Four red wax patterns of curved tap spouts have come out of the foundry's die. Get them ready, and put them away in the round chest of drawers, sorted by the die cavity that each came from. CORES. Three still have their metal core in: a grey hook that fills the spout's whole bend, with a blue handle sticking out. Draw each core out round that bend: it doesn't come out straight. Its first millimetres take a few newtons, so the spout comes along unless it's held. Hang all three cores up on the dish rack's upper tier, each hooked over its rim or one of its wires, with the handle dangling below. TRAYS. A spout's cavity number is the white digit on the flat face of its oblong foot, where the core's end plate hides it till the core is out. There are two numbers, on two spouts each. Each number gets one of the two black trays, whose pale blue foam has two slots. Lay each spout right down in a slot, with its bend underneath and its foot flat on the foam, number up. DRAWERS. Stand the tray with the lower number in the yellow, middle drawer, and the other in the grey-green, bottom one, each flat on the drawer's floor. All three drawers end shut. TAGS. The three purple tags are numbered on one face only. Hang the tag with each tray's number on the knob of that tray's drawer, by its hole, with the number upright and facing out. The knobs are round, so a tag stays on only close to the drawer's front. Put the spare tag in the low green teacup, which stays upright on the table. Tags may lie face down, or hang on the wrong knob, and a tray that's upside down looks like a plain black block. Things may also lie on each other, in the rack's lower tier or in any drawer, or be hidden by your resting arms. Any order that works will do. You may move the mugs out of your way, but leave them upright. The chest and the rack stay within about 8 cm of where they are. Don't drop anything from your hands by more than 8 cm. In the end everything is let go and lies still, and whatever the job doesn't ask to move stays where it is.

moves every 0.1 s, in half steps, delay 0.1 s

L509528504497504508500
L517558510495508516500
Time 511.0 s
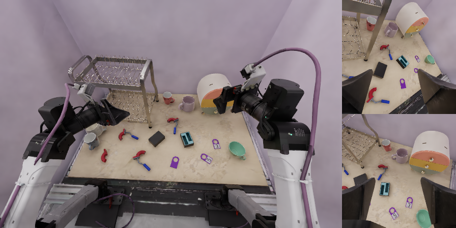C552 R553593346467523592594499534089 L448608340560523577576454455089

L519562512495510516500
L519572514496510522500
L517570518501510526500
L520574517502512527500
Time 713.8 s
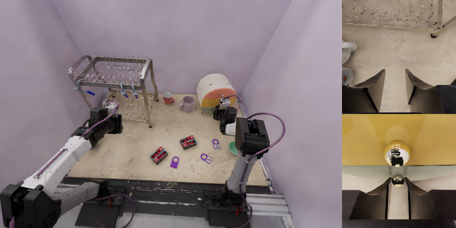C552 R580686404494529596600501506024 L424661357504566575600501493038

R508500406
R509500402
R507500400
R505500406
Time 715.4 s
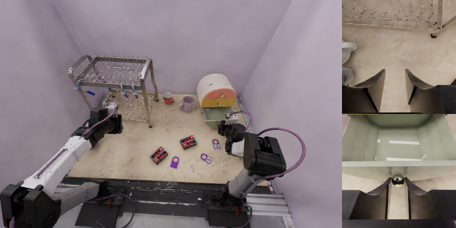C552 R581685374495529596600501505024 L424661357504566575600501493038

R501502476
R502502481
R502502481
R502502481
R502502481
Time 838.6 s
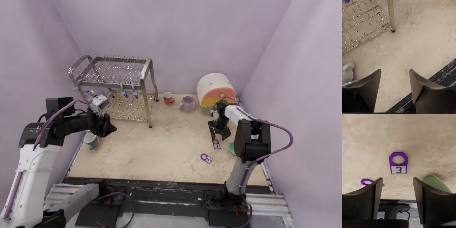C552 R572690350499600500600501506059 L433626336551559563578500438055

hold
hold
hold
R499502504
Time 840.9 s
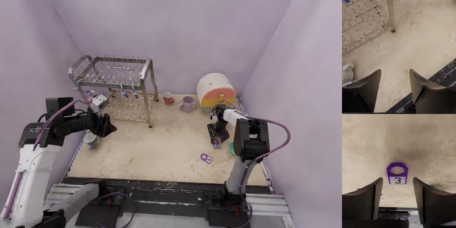C552 R572698350500600503600500507059 L433626336551559563578500438055

R497524488493498500500
R497522490494498501500
R497522490494498501500
R498520493
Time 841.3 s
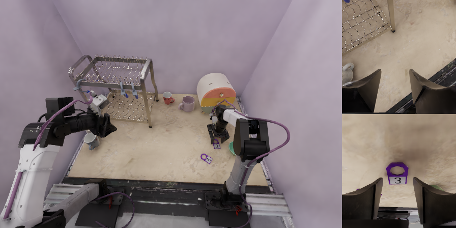C552 R572699350500600502600500507059 L433626336551559563578500438055

R498520493
R498518496
R498514496
R499506502
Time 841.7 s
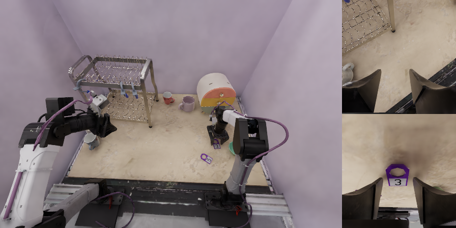C552 R572701349500600499600500508059 L433626336551559563578500438055

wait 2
R498500503
R498498503
R499498502502500501470
R499498502502500501470
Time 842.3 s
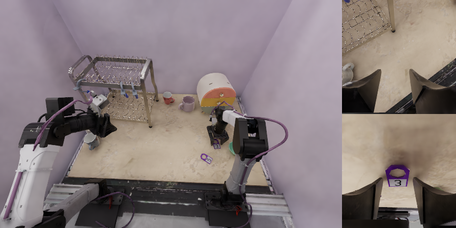C552 R572701349500600499600500508052 L433626336551559563578500438055

R498500503502500501478
R496500502500500503491
R496498502500500503491
R496500502500500503491
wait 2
R499474502
R499450504503502502490
R502434514513502502490
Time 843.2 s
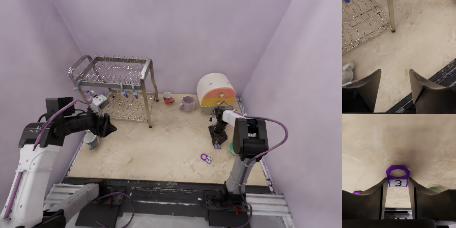C552 R572701349500600499600500508039 L433626336551559563578500438055

R504418528523502502490
R506414545539502502490
R507416560550502503490
R512428571558502503490
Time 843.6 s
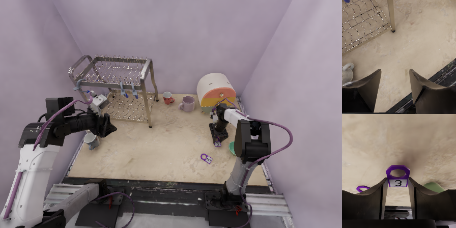C552 R572693352499600509600500508039 L433626336551559563578500438055

R514444575562502504490
R514458578562502504490
R514462585565502504490
R513458595568502503490
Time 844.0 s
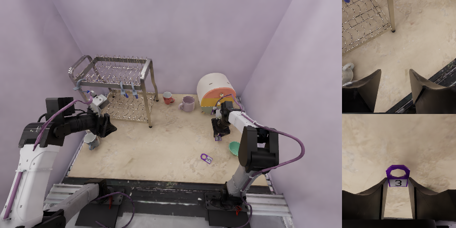C552 R574690358498595530600501507039 L433626336550559563578500438055

R514454601572500504490
R516446602575500504490
R517440600576502502490
R517430598578502503490
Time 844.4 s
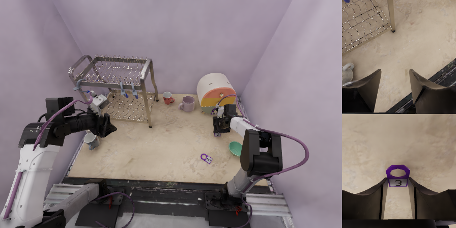C552 R575690367496586552600501506039 L433626336550559563578500438055

R515422596580500503490
R516412595580500503490
R516404592582502504490
R516394592583502502490
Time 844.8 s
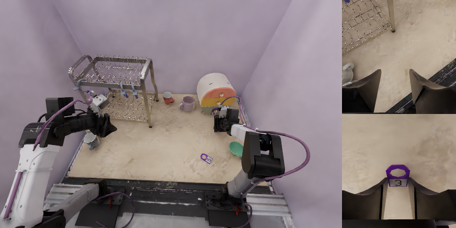C552 R577689376495567574600501506039 L433626336550559563578500438055

R515390589585502504490
R516390585583502502490
R516394582582502504490
R515404574576500505490
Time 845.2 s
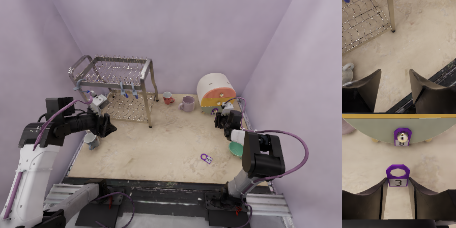C552 R579682384495544589600500506039 L433626336550559563578500438055

R512408567575500504490
R510410560568500503490
R508412553558500503490
R506418542548500503490
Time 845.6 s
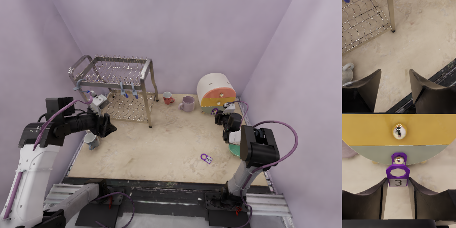C552 R580678393494519598600501506039 L433626336550559563578500438055

R504424535536500502490
R502430534530500500490
R501436536524500501490
R503440540523500500490
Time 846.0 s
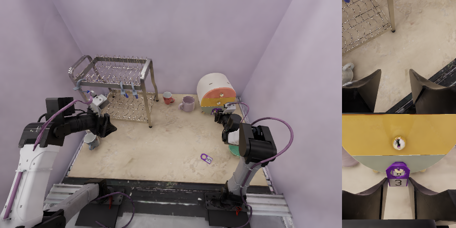C552 R580676395494513599600501506039 L433626336550559563578500438055

R501446538520500500490
R500448530519500502490
R499450524517500500490
R498450519517500500490
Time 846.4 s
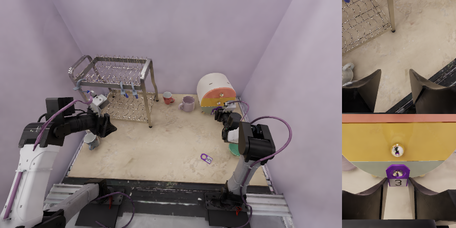C552 R581675397494511599600500506039 L433626336550559563578500438055

R498450519517500500490
R498450519517500500490
R498450519517500500490
R498454519517500500490
R499468512512500501490
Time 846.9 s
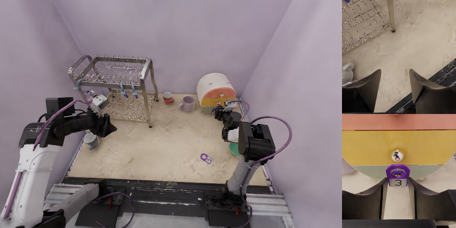C552 R581672399494507600600500506039 L433626336550559563578500438055

R499482504507500500490
hold
hold
R501504498
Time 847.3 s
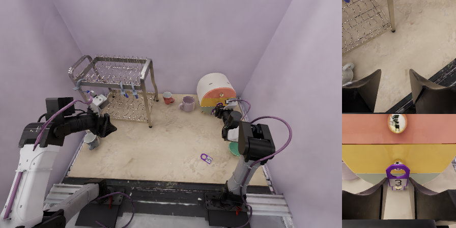C552 R580668400494502600600500506039 L433626336550559563578500438055

R500506497
R500506497
R501506498
R500506500
R501506498
R501506498
R501506498
R501506498
R501506498
R501506498
R501504498
R501506498
R501504498
R500506503
R500506507
R500508513497500500490
R500504517
R498496516
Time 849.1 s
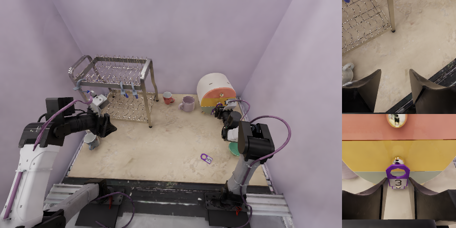C552 R580670400494504600600501506039 L433626336550559563578500438055

R498490513
R496490509
R497492508
R497492508
R497492508
R497492508
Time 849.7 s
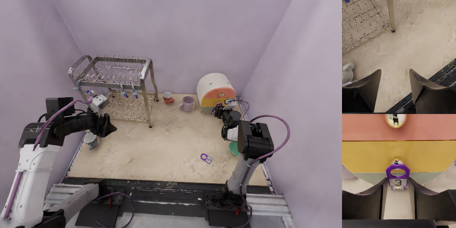C552 R581670401494504600600501506039 L433626336550559563578500438055

R498496506
R499498502
hold
hold
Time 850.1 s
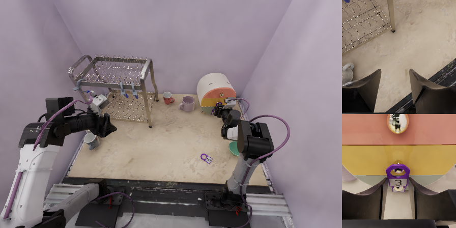C552 R580670402493503600600501507039 L433626336550559563578500438055

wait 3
R502500504
R504500511500502503490
R504500515
R504502518
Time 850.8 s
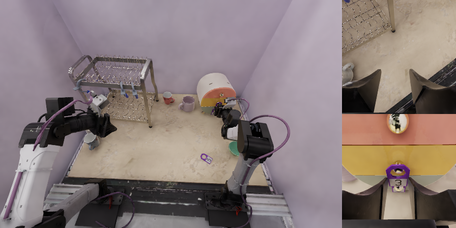C552 R580669403493503600600500507039 L433626336550559563578500438055

R503504520
R502506517
R502506517
R502506514
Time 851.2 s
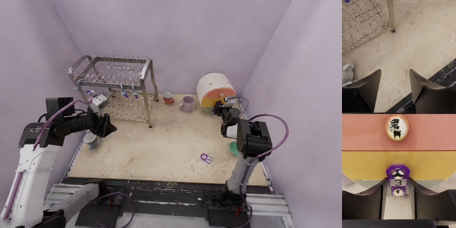C552 R580669406493503600600501507039 L433626336550559563578500438055

R500504513
R502504511499500502490
R502504507
R504504505
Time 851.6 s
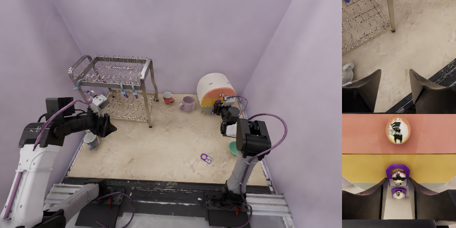C552 R580669407493503600600501507039 L433626336550559563578500438055

R503506502
R503506502
R503506502
R502504501
hold
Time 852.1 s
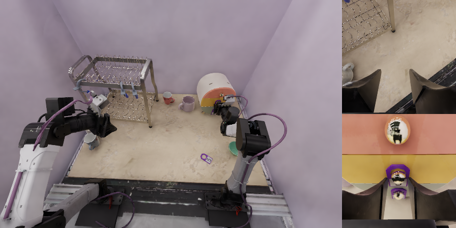C552 R580670408493503600600501507039 L433626336550559563578500438055

hold
hold
R503500500
R503502500
R503502500502500501517
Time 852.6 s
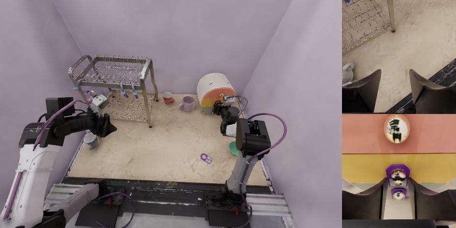C552 R580670408493504600600501507039 L433626336550559563578500438055

R503502500500500500517
R503500500500500500515
R500496500
R500496500
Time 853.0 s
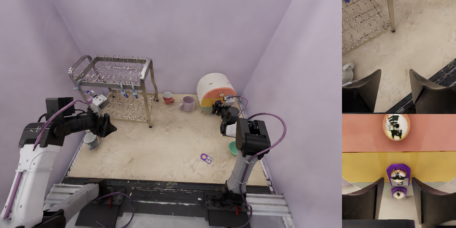C552 R580671408493504600600502507054 L433626336550559563578500438055

R500496500
R503496500
R503496480
R503496460
R501498438497498498500
R502492421496496495500
R488478419491488488500
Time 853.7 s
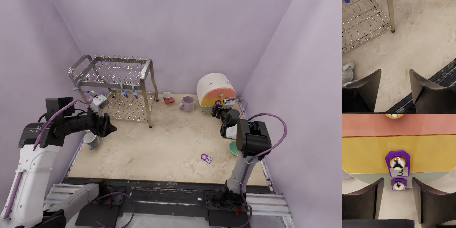C552 R580675401493509599600503506055 L433626336550559563578500438055

R477478418485480484500
R465498411473474480505
R458522403464470478505
R466538419468476483500
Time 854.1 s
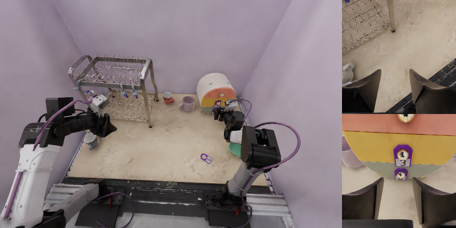C552 R578669393487513598599497513057 L433626336550559563578500438055

R464552415465474484500
R461560408462472484500
R466554415465476486500
R464544408466474485500
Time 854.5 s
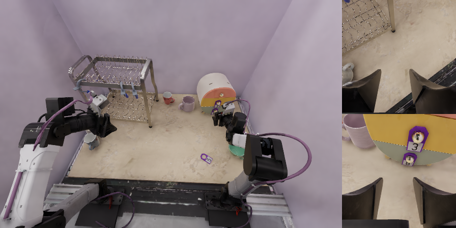C552 R574672383479528594597493524059 L433626336550559563578500438055

R464544405466472482500
R466550412468476486500
R463550402465474484500
R461552396462470484500
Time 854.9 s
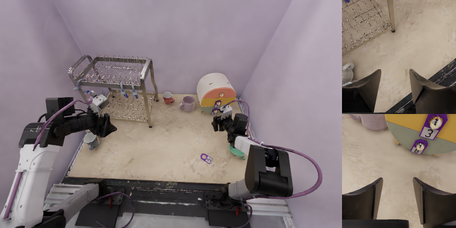C552 R571674373472541587593488535059 L433626336550559563578500438055

R464550405465474486500
R457548398465470486500
R455550391462468487500
R456548399466470489500
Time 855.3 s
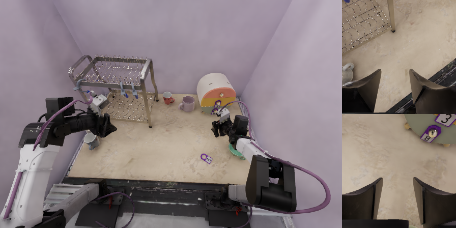C552 R569676364469552580589486544059 L433626336550559563578500438055

R456546392463468490500
R455548386461468488500
R459544394464470491500
R462540391464468491500
